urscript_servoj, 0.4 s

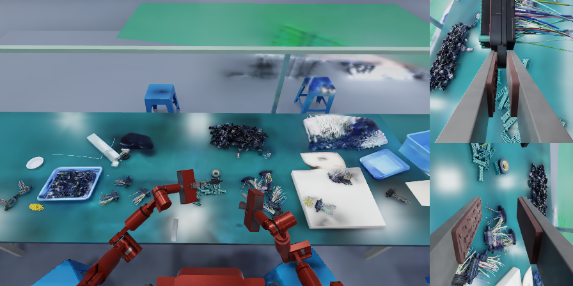R joints 148 -95 -108 -112 12 117 -59, 472 -146 270, 74 23 -64, 67 -11 74, 31. L joints -131 -89 137 -91 -33 60 40, 588 43 217, 49 -67 -55, -83 -15 -54, 7. Camera -60 -13 1259, 67 1 -74, 1 -100 0
servoj([2.5812, -1.6588, -1.8814, -1.9531, 0.2017, 2.0487, -1.0383]) # right
rq_move(170) # right
servoj([-2.2917, -1.5457, 2.3928, -1.5926, -0.5760, 1.0558, 0.6938]) # left
rq_move(235) # left

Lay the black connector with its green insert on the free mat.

servoj([2.5789, -1.6610, -1.8850, -1.9464, 0.1979, 2.0490, -1.0351]) # right
rq_move(167) # right
servoj([-2.3306, -1.5586, 2.2413, -1.2032, -0.4931, 0.9759, 0.2783]) # left
rq_move(255) # left
